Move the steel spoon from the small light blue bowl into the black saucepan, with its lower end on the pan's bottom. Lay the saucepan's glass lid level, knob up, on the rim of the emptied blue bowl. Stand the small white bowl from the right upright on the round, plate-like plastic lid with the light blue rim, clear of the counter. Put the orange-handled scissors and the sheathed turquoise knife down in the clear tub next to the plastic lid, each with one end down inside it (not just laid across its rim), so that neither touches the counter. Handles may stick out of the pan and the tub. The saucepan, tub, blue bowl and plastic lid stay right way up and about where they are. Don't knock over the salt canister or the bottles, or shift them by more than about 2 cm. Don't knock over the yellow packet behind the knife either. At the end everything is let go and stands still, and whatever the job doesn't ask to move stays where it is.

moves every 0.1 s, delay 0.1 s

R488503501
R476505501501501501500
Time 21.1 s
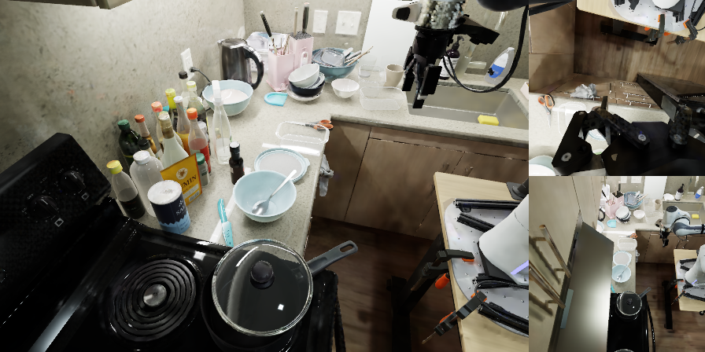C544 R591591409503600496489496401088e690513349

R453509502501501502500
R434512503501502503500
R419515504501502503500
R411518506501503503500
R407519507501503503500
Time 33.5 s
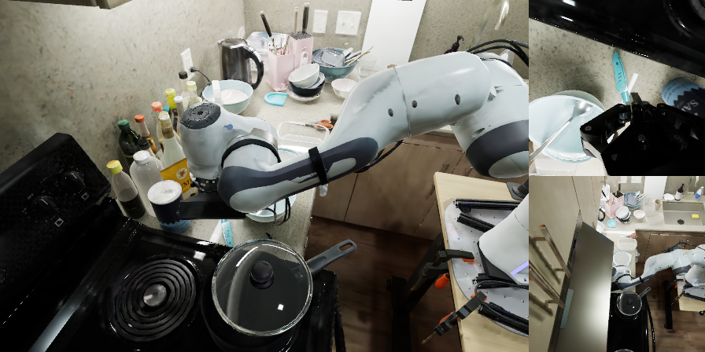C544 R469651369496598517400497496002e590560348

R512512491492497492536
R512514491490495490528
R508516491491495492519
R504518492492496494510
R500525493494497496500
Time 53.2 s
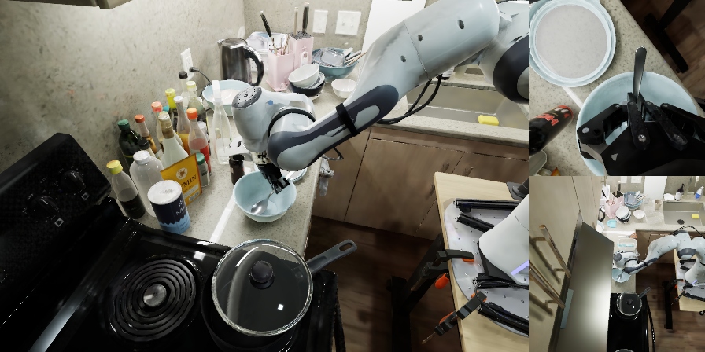C544 R510657399521596516558501418010e602541365

R503441499
R504442498
R504451498
R504460498499498498491
R503475498498498498491
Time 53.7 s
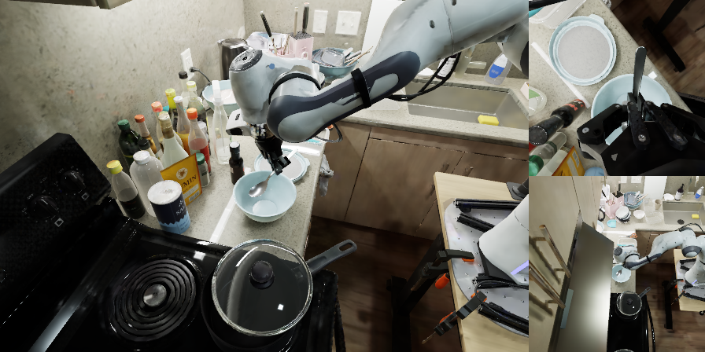C544 R510637399520596517556502417010e607534364

R503487498498498497491
R502495499498498497491
R502499499498498498491
R501499499498498498491
R500499499498498498491
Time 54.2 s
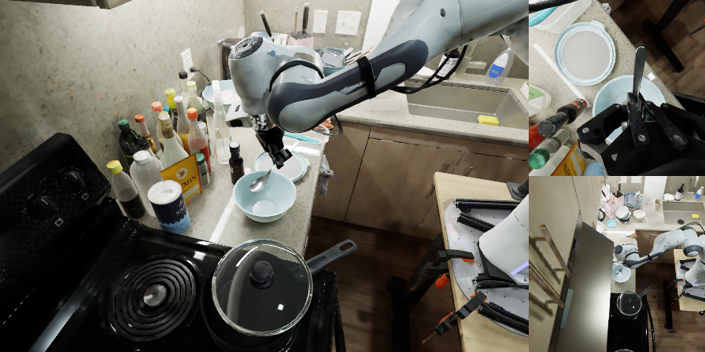C544 R510633399521596517556502417010e609533363

hold
hold
R498501499
R498502499
R498503499
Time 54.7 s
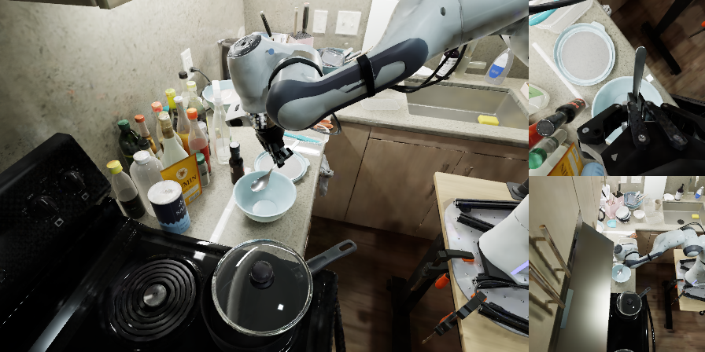C544 R511632399522596516558500419010e609533363

R499502499
hold
hold
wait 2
R504501514500505505491
R508503527499510510491
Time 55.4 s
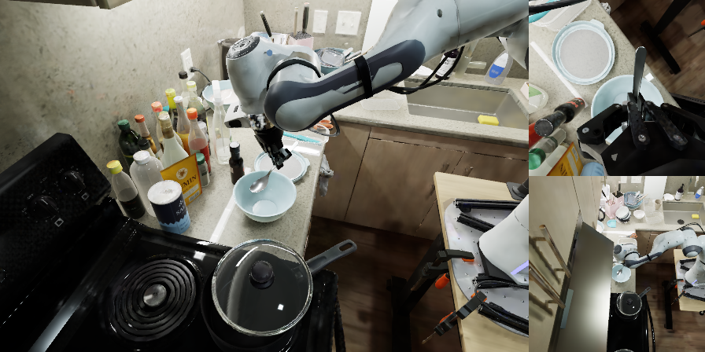C544 R510633398522596515558500418010e608533364

R514505547497518518491
R523507560496524524491
R530508564493528527491
R534510562492530527491
R533516551490530527491
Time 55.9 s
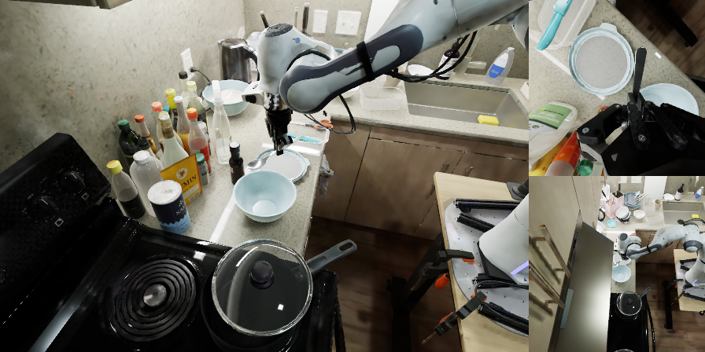C544 R512636420502600507536506407010e614530371

R529522542489529526491
R525535531492520519491
R521545525495512512491
R514551513498506506491
R506554505500502504491
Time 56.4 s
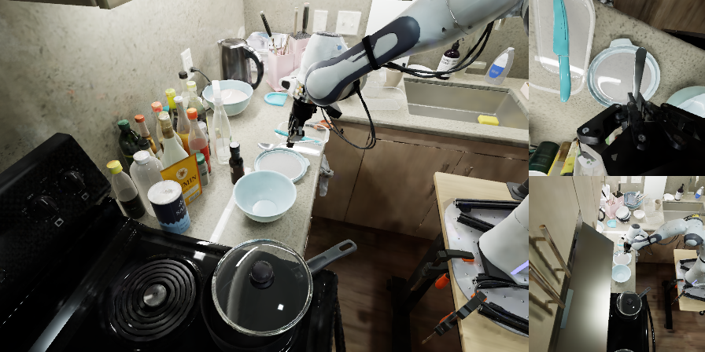C544 R521647438477597498506499400010e620528378

R501550499
R498543496
R498532496
R498522497
R498515498
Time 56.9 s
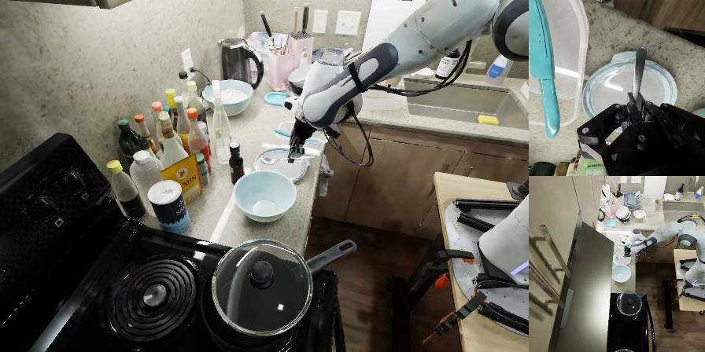C544 R522665439476597498505499400010e615534383

R498512499
R498508499
R497505499
R497502499
R497501499
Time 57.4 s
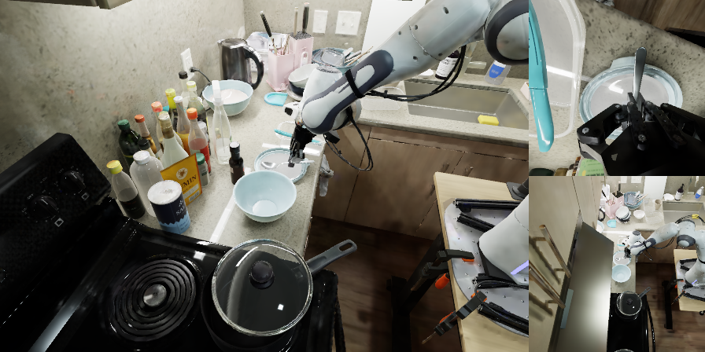C544 R523669439476597498505499400010e613536384

R497500498
R497500498
R498501498501500501520
R500501498500500500521
R502501499500500500520
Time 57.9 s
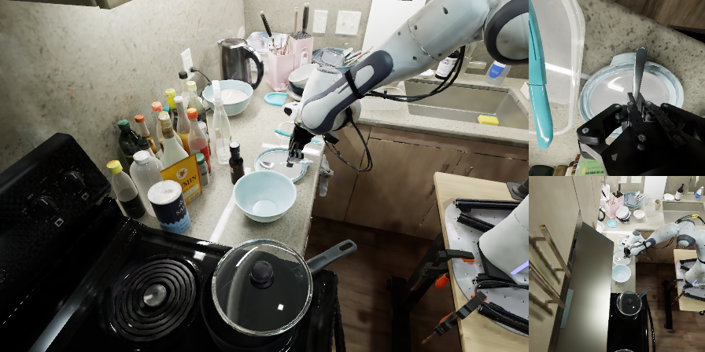C544 R521669439475597498505500400014e613536385

R502500499500500500511
R502500500
R503500499
R502500499
R502500499
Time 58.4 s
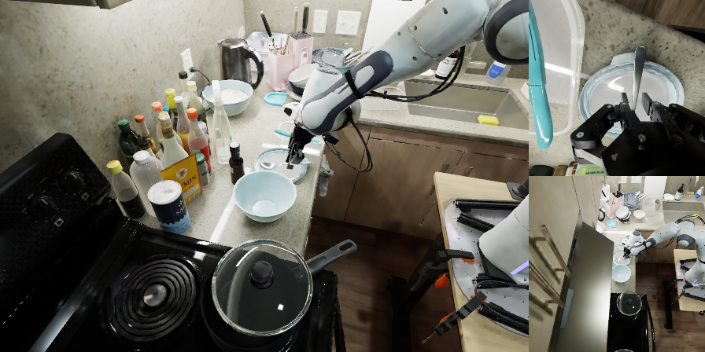C544 R522669439474597498505500400030e613536385

hold
hold
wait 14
R502486500
R504472500
R501456482500500497500
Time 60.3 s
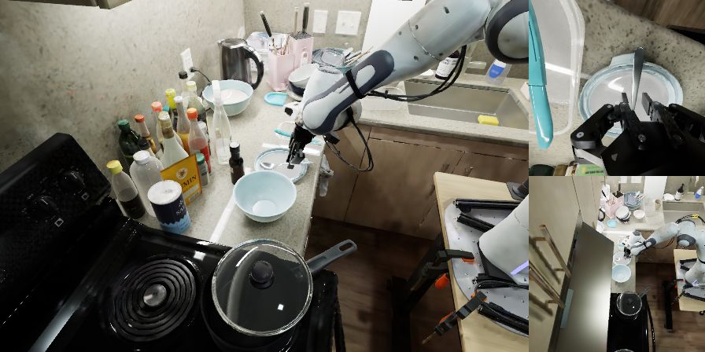C544 R522668439474597499505500400030e614535384

R501445464500500495500
R497446441500501493534
R494451424500501493534
R493460415500502493531
R494466414501502492522
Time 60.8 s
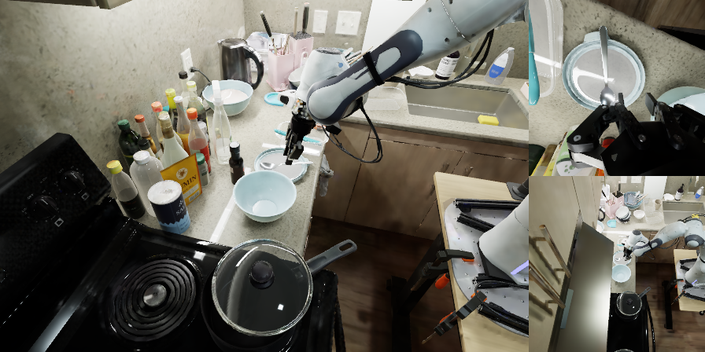C544 R517648419477597497507499400050e621526373

R495470417501503492514
R494471420502503492505
R493470422502503492500
R491470423502503493500
R489469423502503493500
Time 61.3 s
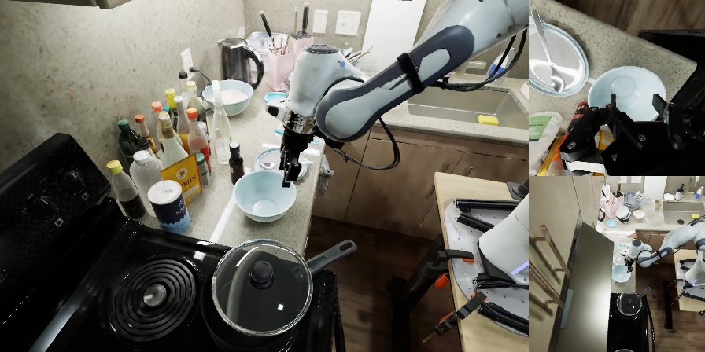C544 R513638388484599497508498400064e625520362

R486468423502503493500
R483468423502503493500
R480468423503503493500
R479468424503503493500
R477469424503503493500
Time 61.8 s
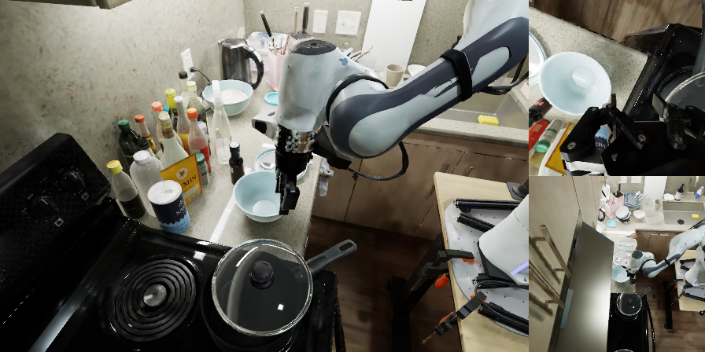C544 R509626355490599497508497400064e627518354

R476473427503504493500
R474477431503504494500
R473482439504504494500
R474486446504503494500
R475490457504503495500
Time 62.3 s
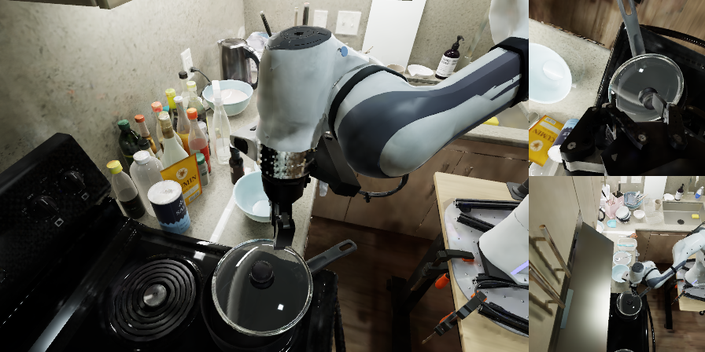C544 R505613324497600497508497400064e623521347

R477492465503503496500
R480497480503504497500
R484501492503504498500
R487504499504504498500
R490504502504503498500
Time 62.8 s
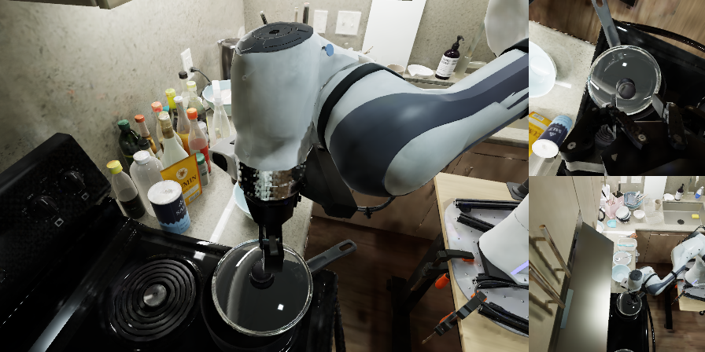C544 R501610314499600497508497400064e618525344

R491504502504503498500
R492504502503503499500
R492503501503502500500
R493501500
R496499500
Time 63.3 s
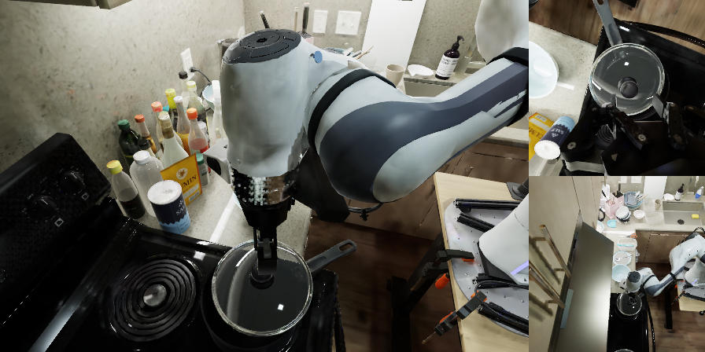C544 R499612315500600499505499400064e616527344

R498498500
R500498502
R501498502
R502499502
R502500501
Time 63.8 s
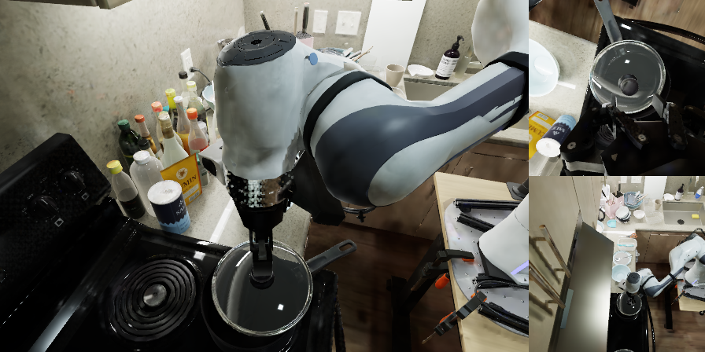C544 R498611315500600500505500400064e614528343

R502500500
R502500500
R502500500
R502500500
R502500501
R501511500
R500523500
R499534499
R496542499
R495540499
R495535499
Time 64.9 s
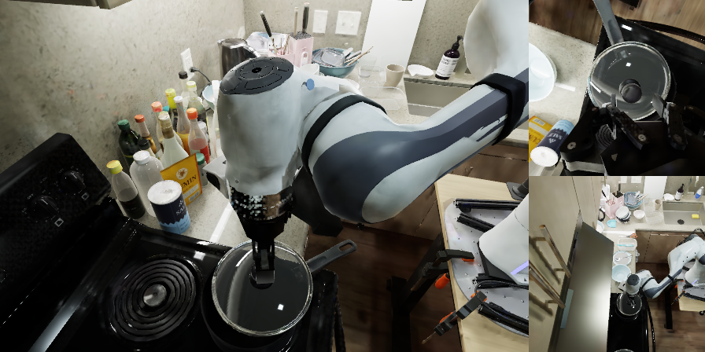C544 R499619315502600501505501400064e613528343

R495526499
R495520499
R495512499
R495508499
R495505499
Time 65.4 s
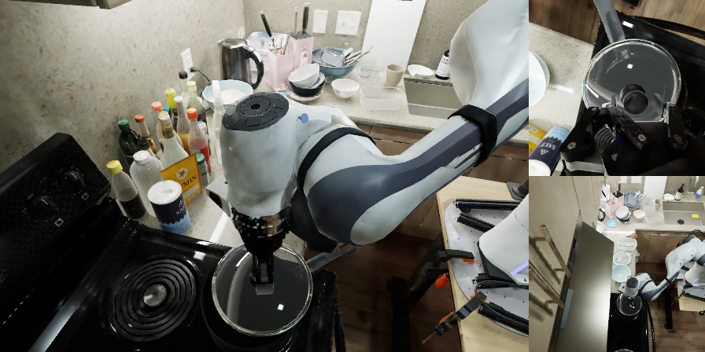C544 R499628315502600500505500400064e611530343

R495504499
R496504499
R496504499
R497503499499500501460
R498503500500500500460
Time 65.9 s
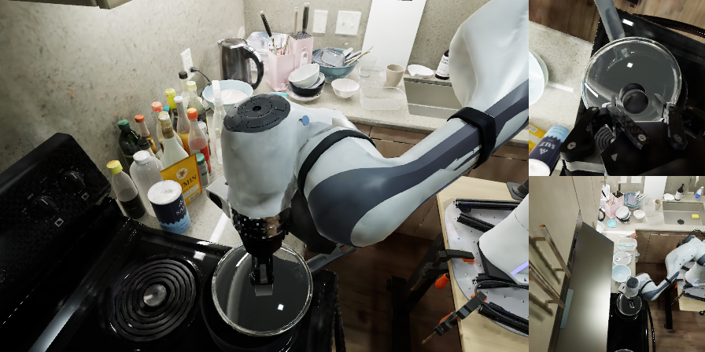C544 R499628315501600500505500400062e611530343

R498501500500500500460
R498501500500500500460
R498500500500500500460
R499499500500500500465
R499499500500500500466
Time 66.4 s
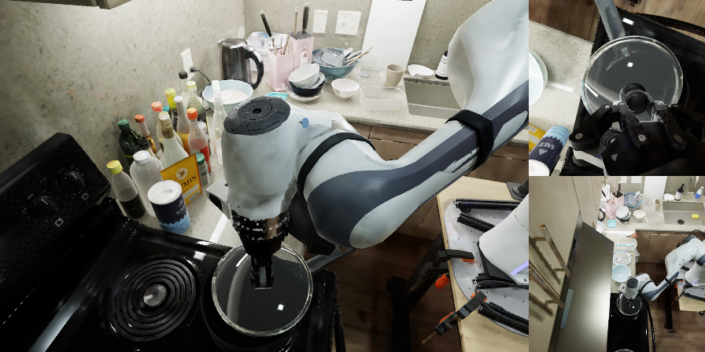C544 R498629315501600500505500400035e611530343

R499499500500500500466
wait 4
R499490500
R499481500
R499473500
R501467500
R503472500
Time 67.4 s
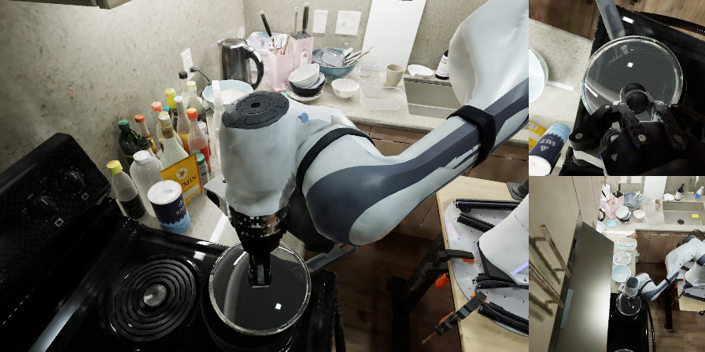C544 R497626315500600500505500400035e611530343

R505478500
R506485500
R507488500
R508490500
R507490500
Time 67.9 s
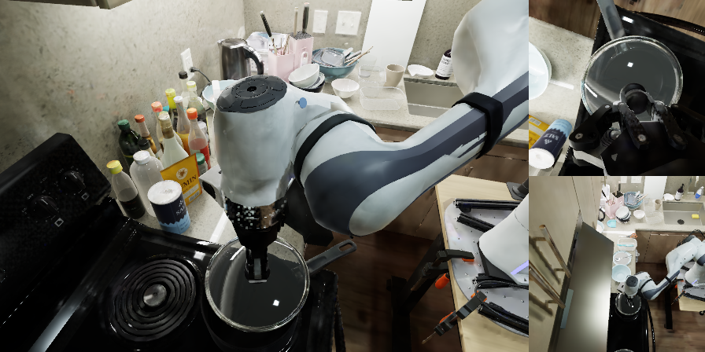C544 R496622315500600500505500400035e611530343

R506490500
R505492500
R504495500
R502499500
R502502500
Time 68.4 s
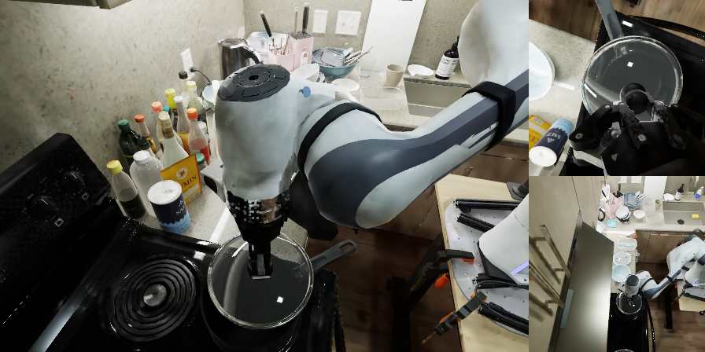C544 R498619315500600500505500400035e613529343

R501503500
R501503500
R501503500
R500502499
hold
